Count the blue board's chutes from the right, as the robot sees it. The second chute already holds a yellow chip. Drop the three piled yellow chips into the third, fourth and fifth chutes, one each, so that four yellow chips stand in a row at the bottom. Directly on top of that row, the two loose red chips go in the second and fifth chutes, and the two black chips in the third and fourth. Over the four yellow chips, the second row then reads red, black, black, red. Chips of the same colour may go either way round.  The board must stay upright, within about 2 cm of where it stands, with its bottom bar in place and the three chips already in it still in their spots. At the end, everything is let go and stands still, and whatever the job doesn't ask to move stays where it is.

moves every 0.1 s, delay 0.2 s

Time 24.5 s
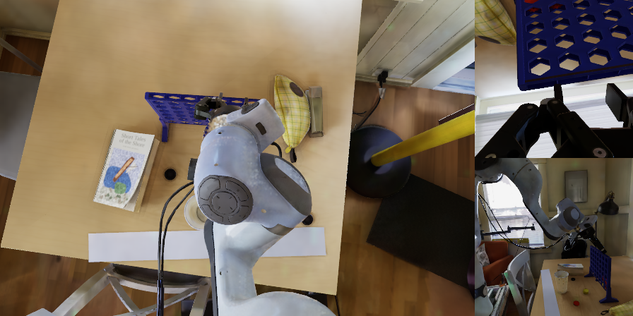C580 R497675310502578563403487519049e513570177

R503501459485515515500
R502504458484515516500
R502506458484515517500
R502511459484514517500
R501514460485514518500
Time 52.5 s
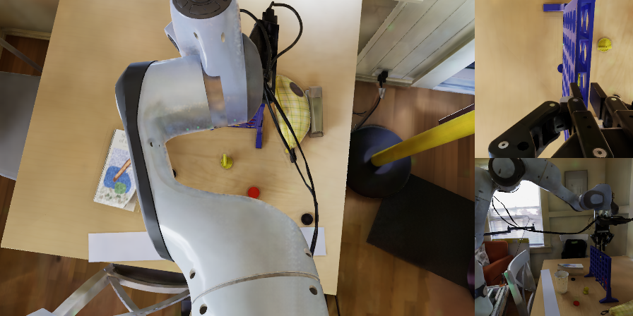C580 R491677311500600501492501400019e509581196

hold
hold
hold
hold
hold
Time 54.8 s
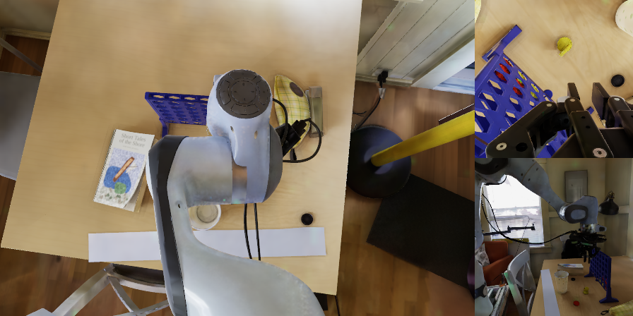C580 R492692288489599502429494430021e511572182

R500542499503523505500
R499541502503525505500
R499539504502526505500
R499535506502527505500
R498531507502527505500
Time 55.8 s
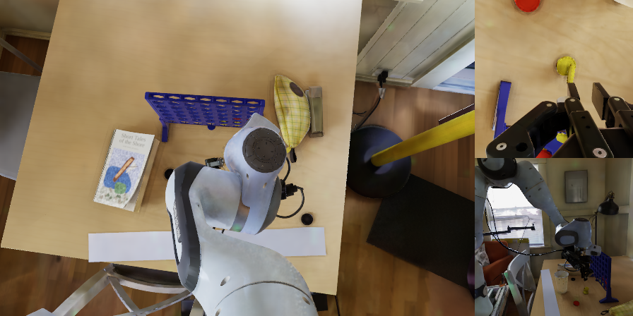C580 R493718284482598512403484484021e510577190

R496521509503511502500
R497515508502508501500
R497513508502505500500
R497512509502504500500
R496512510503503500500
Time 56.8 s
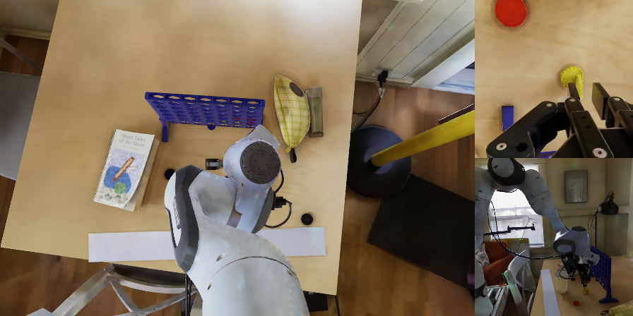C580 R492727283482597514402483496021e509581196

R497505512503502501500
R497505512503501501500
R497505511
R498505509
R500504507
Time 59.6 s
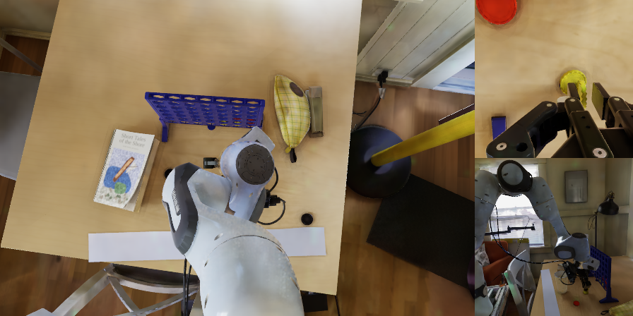C580 R490734286482597516402482497021e508586202

R499504504500500500483
R499503503500500500493
R499503501500500500495
R500503500500500500495
R500503499499500500495
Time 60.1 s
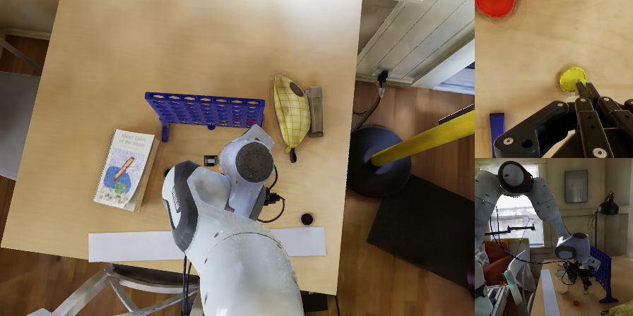C580 R490734288482597517402482497005e508587202

R500503499
R500503499
R500503498
R500503498
R500496498499503500495
R500489497499505500495
R500480497497512500495
R500472497496519499495
R499464496495523499495
R496457495495525500495
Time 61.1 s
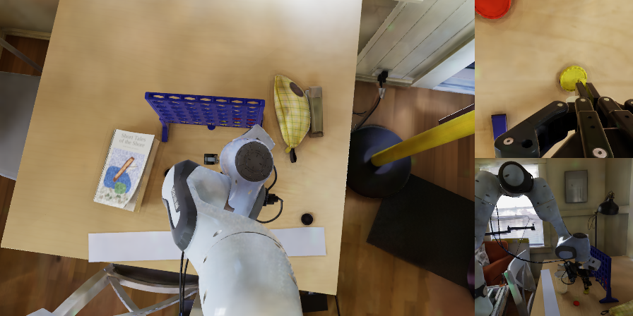C580 R491734288483597517402482507005e506586201

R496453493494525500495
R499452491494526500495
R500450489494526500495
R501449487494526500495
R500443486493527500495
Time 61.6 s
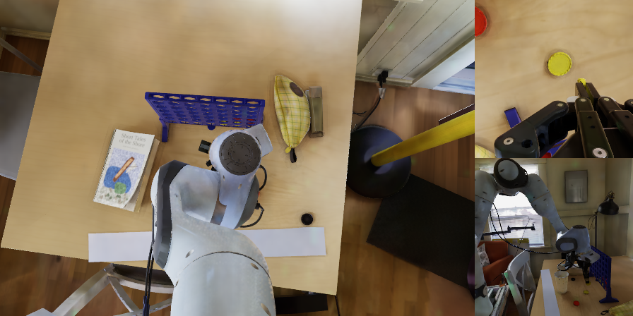C580 R489724290488598517408483535005e501582195

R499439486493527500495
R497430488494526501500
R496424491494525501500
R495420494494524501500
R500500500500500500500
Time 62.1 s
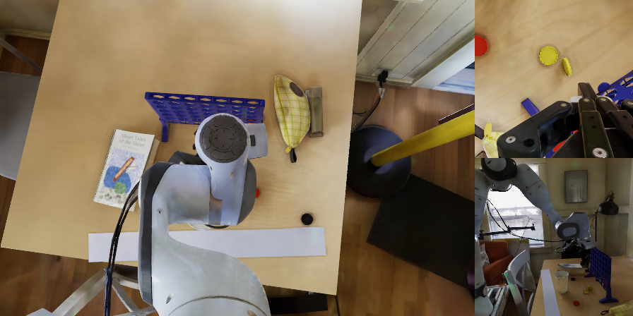C580 R487706291493599515424485563000e500576186

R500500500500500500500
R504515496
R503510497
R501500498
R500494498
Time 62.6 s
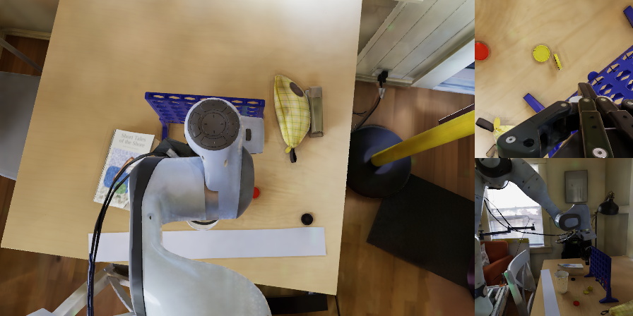C580 R486699292494599514430486570000e501574182

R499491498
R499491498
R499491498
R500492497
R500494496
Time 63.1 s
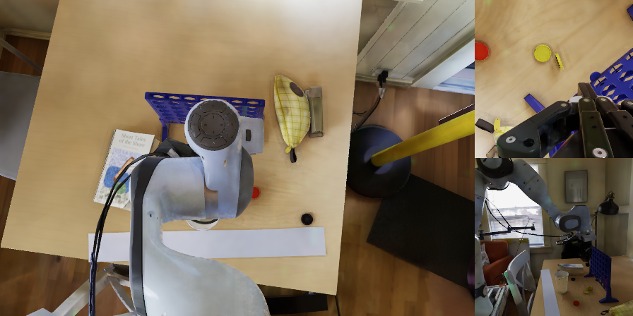C580 R486700292495599514430486570000e501574183

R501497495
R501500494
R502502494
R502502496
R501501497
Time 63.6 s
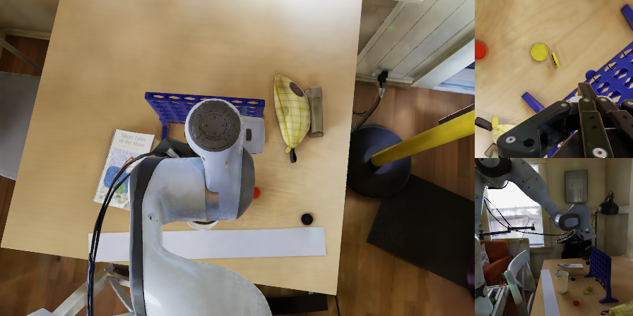C580 R486698292493599515430485570000e501573182

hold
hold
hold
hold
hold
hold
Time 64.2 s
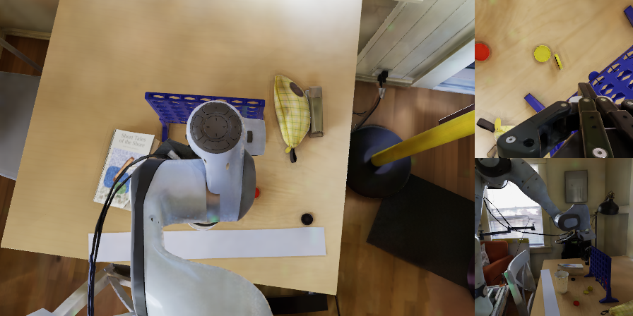C580 R486698292494599514430485570000e502573182

hold
R500505500500498498521
R500509499501495497521
R500522499501490493518
R502533500502486490508
R503544505503486489500
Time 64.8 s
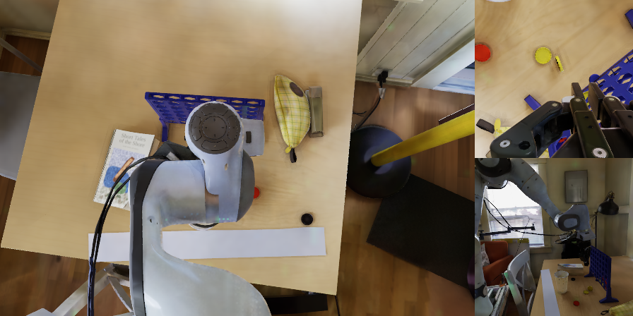C580 R486699290494599513427487567022e501574183

R503551509504488490500
R503552512504487490500
R503548514504487490500
R501539514504488491500
R500531515504490493500
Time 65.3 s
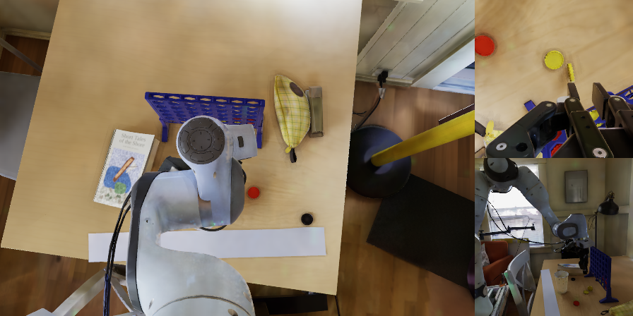C580 R486712289501599513417494556022e496577187

R499525516504491494500
R499521516504492495500
R498519516504493496500
R498518515504494496500
R497516514503495497500
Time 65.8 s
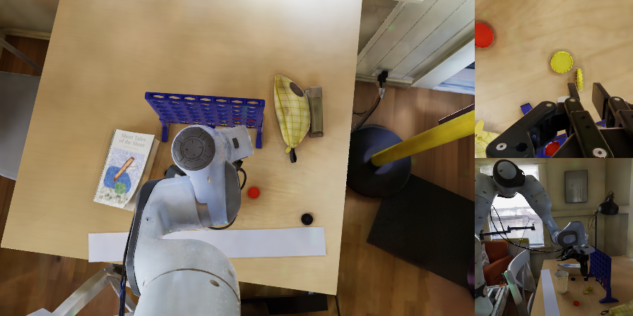C580 R488722290507599515412499547022e492582192

R497516513503496497500
R498516513503497498500
R498516513503497498500
R497514512503497499500
R497511512502498499500
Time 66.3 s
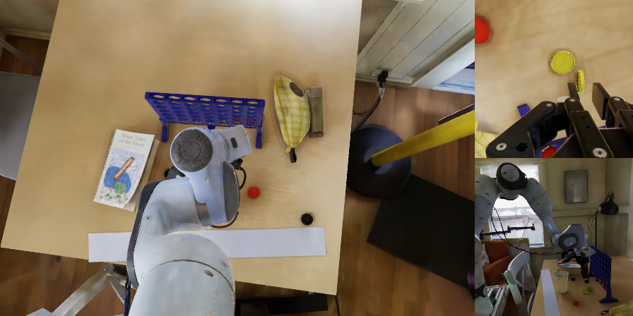C580 R488725291509598516410500545022e491585194

R497509512502498499500
R497508512502498499500
R498507511
R498508510
R499507509
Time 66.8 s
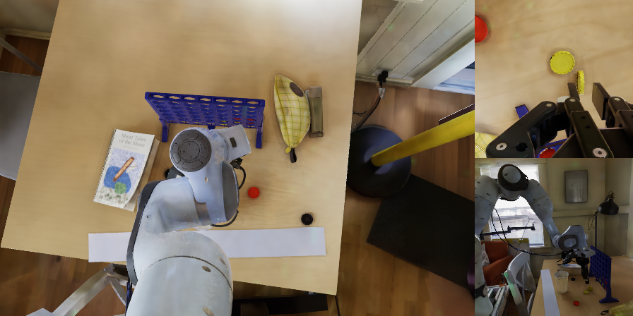C580 R488726291509598517410501544022e490586195

R500506507
R500503504
R500501502
hold
R499498499
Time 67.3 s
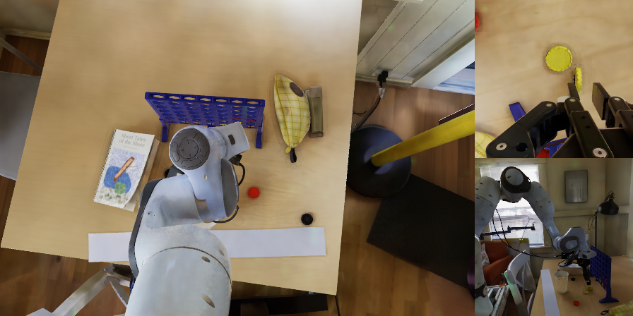C580 R487729294510598518409501542022e490588197

R499498498
R499498498
R500498498
R500498498
R500498498
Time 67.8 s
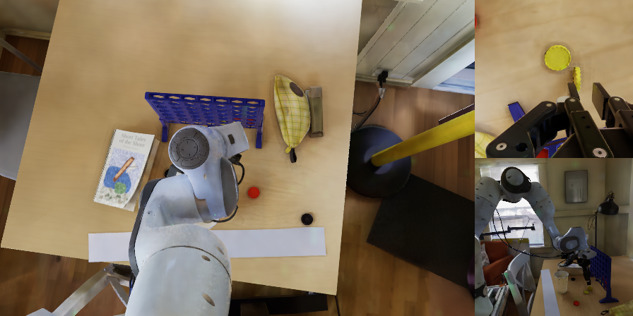C580 R487729294510598518409501543022e490588198

R500498498
R500498498
R501506499
R502512500
R502514500
R503517501
R503519502
R502518503
R502518504
R501515504
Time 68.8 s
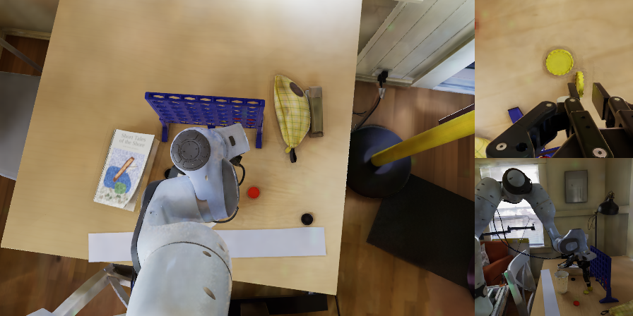C580 R488732294510598518410501543022e490589199

R501514505
R501515506
R501514507
R501512507
R500510506
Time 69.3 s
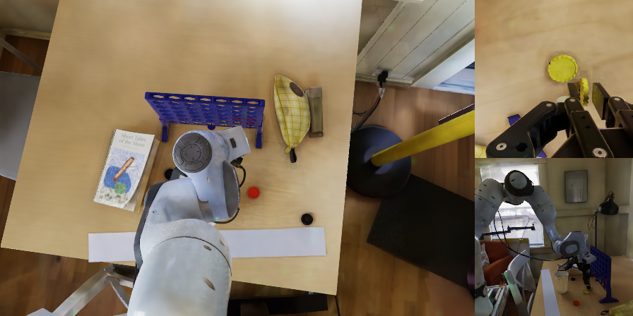C580 R488735293510598518409501543022e489591201

R500508506
R499507505
R500506504
R500505503
R500503502
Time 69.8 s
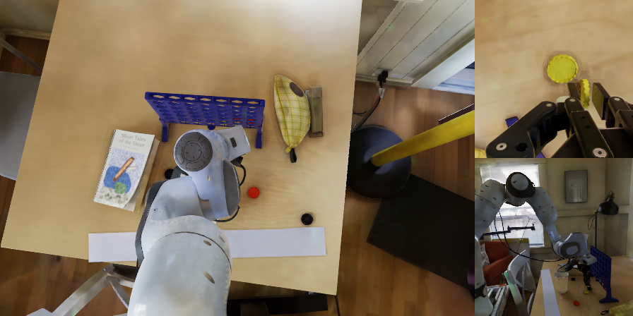C580 R488737294510598518410501543022e489592202

hold
hold
hold
R500498499
R500499498
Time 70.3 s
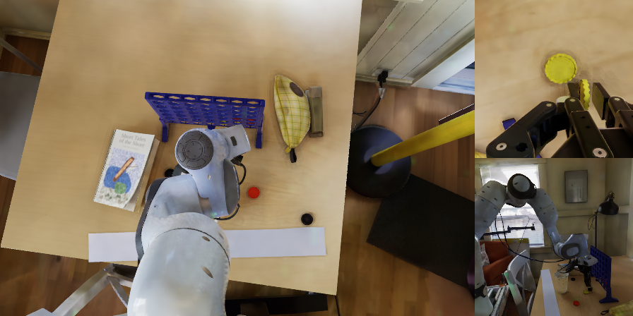C580 R488738295510598518410501543022e489594203

R500499498
R500499498
R500499498
R500499498
R500499498
R500499498500500500479
R500499498500500500479
R500499498500500500482
R500499498500500500493
